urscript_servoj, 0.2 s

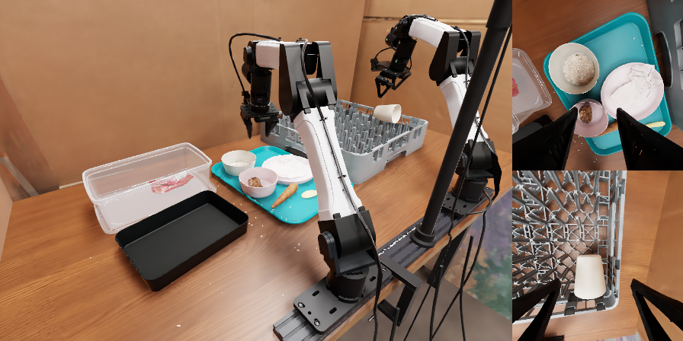R joints -30 132 143 -87 0 -34, 430 -493 209, 23 -14 -96, 7 -99 16, 93. L joints -16 131 129 -77 1 1, 470 115 154, 17 -7 -98, -31 -95 1, 53. Camera -173 564 475, 72 -49 -50, -57 -82 -1
servoj([-0.5203, 2.3013, 2.4979, -1.5194, -0.0085, -0.5857]) # right
rq_move(1) # right
servoj([-0.2819, 2.2867, 2.2572, -1.3463, 0.0173, 0.0116]) # left
rq_move(109) # left

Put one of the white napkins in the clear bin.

rq_move(0) # right
servoj([-0.3466, 2.3368, 2.3285, -1.3670, 0.0342, -0.2298]) # left
rq_move(106) # left
